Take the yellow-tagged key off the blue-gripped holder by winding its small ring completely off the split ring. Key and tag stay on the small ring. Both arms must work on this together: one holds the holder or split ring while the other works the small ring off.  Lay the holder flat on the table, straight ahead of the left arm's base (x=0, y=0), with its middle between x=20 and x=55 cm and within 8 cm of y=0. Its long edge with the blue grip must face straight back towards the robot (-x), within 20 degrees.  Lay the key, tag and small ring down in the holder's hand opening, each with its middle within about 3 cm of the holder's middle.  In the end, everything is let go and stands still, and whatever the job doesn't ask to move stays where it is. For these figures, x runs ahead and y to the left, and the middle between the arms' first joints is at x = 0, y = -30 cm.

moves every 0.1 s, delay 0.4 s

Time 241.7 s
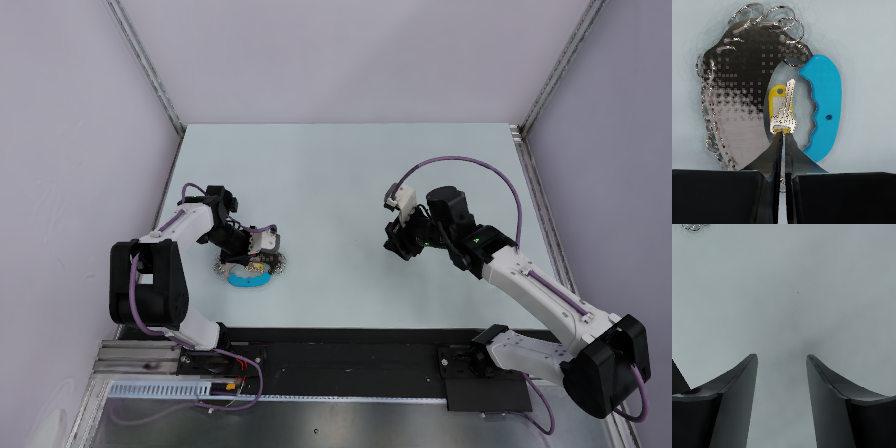C559 R524693353434559546557498582041 L436726354541591498499498400001

hold
L501502501
L501505502
L501508502
L501511501
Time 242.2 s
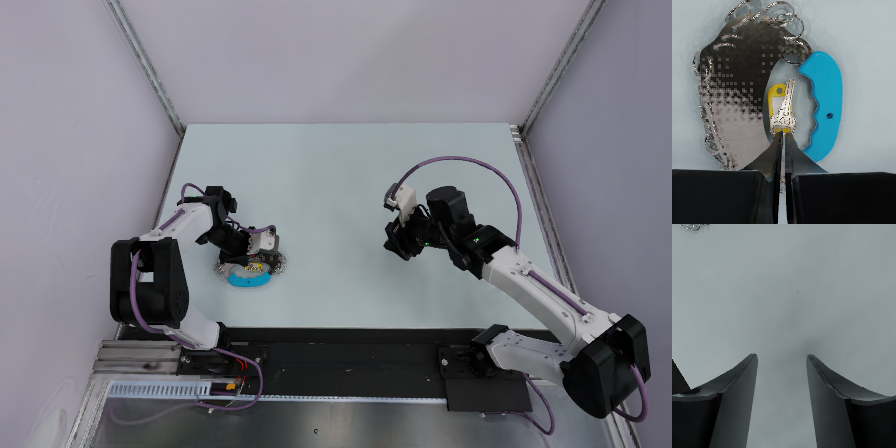C559 R524693353434559546557498582041 L435726354542591497498498400001

L501511501
L501510502
L501506502
L501505501
L501505500
L501505500
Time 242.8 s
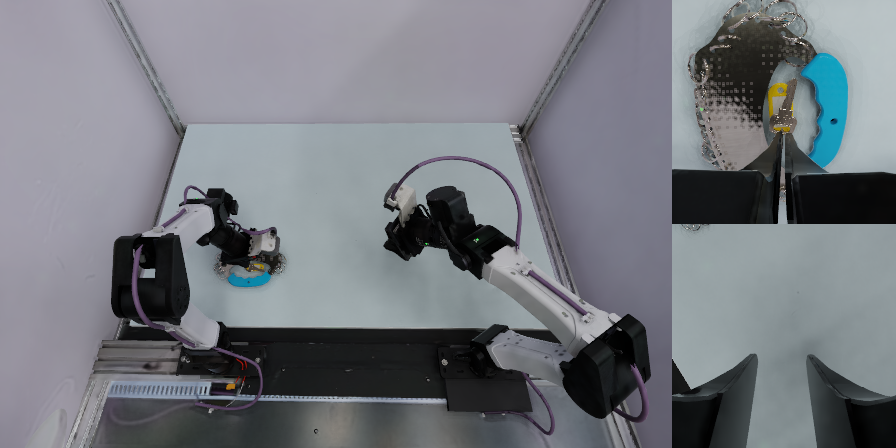C559 R524693353434559546557498582041 L435729354541591497498498400001

L501505500
L501505500
L501505500
L501505499
L501505499
L501505499
L501505499
L501505499
L501505499
L501503498499500500520
L501502498499500500520
L501501498499499500517
L501498500
L501497500
L501497499
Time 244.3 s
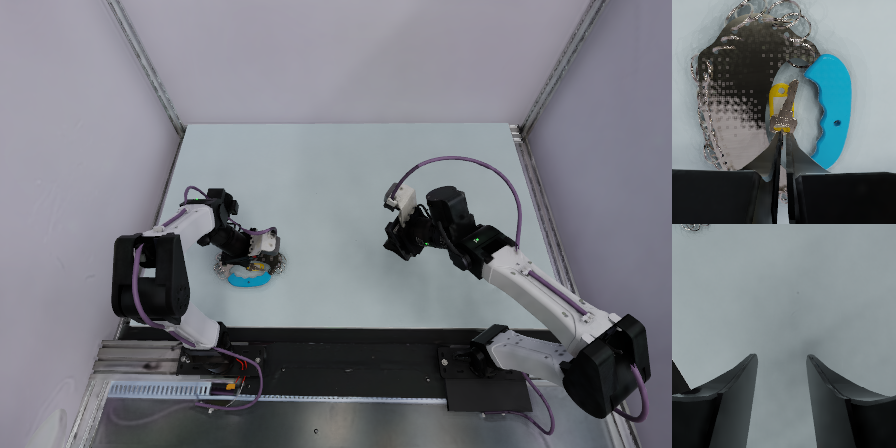C559 R524693353434559546557498582041 L435730354542591498498498400011

L501497499
L501497500
L500497500
L500497501
L500497501
L500497501
L500497501
L500497501
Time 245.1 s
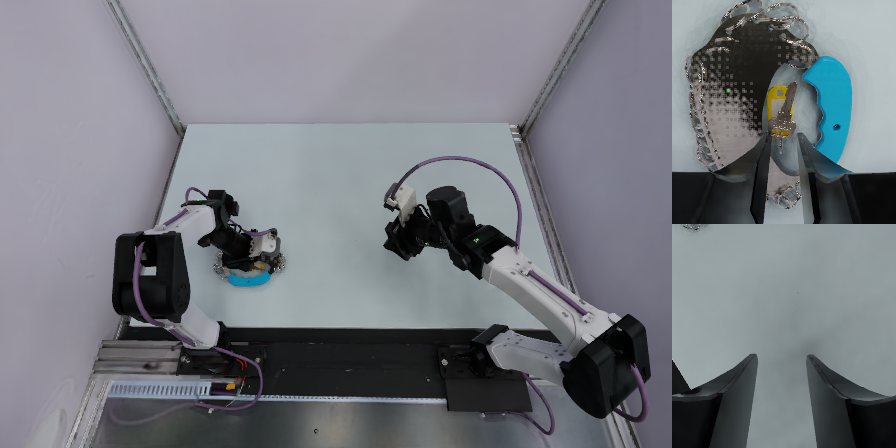C559 R524693353434559546557498582041 L435731354542591497499498400020

L500497501
L500498501
hold
hold
hold
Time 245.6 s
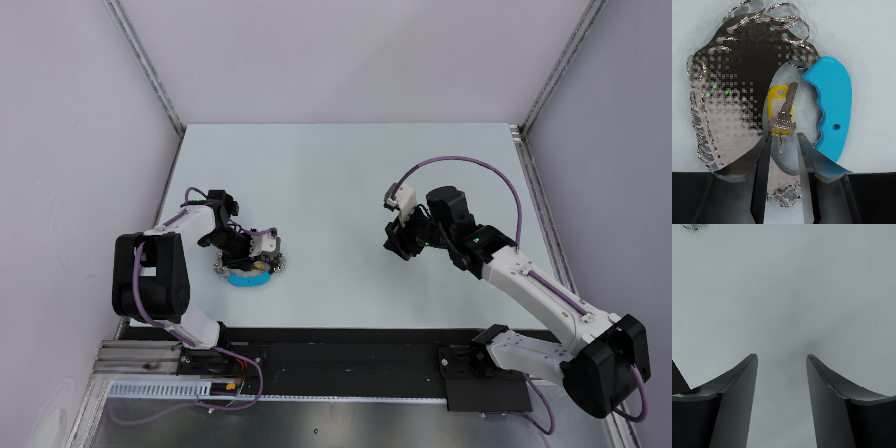C559 R524693353434559546557498582041 L435730354542591498500498400020

L499496500
L499493499
L499490499
L499488500
L499483501
L498480500
L497477499
L496476498
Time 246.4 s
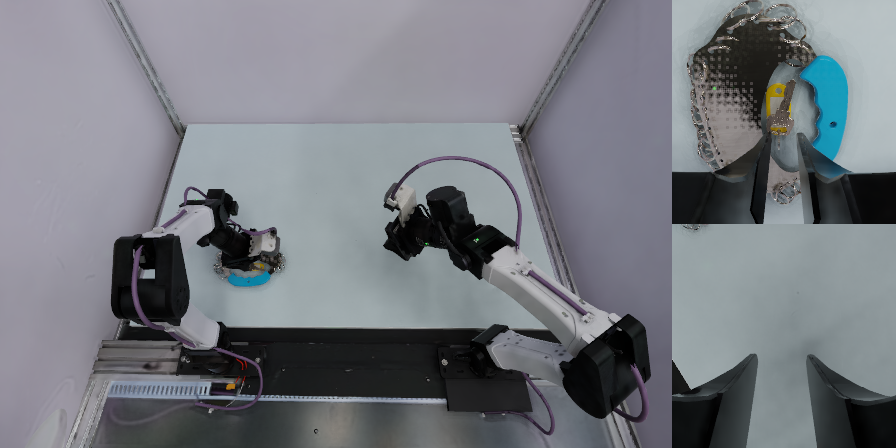C559 R524693353434559546557498582041 L435729354542591498500498400020

L494470498499501500520
L493465499498501500520
L492460500499502500535
L492458499498502500521
L494471494497502500515
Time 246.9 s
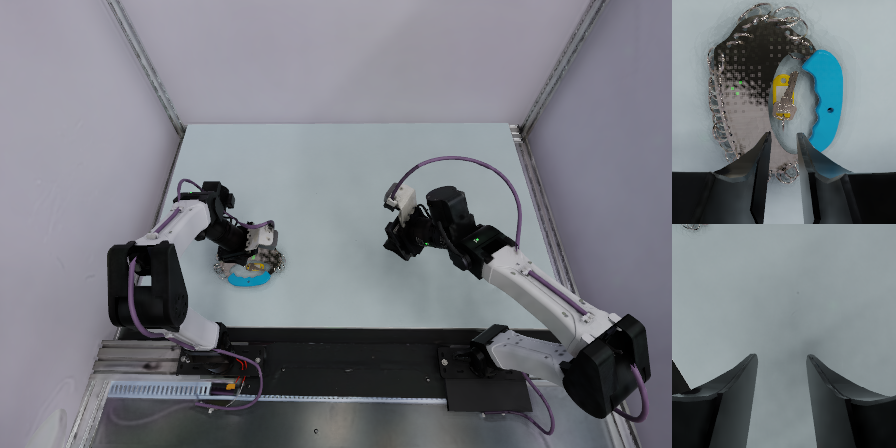C559 R524693353434559546557498582041 L435721355542591499500499400022

L496485492497502500500
L498497490497502500500
L499500493497502500500
L498500496
L498500497
